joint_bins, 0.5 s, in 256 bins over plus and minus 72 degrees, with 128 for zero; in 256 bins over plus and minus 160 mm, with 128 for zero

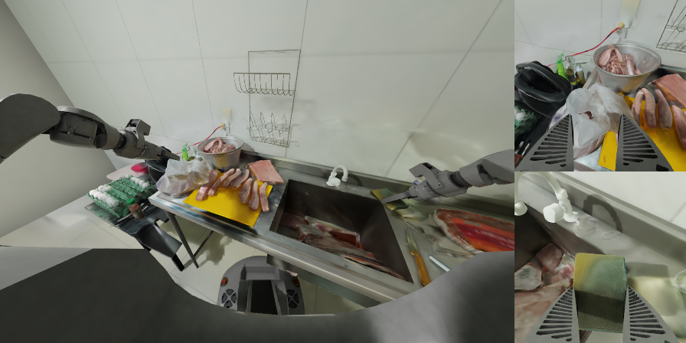R joints -73 -76 -6 -69 31 -48 53, 270 -627 101, 47 12 -87, 24 -97 0, 82. L joints 82 73 -18 -108 -93 65 20, 364 442 271, 74 -4 -67, -6 -100 0, 79. Base. Camera -227 26 608, 82 0 -57, 0 -100 1

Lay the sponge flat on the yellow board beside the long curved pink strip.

103 134 156 96 127 108 119 88 128 128 128 128 128 128 128 170 128 128 128
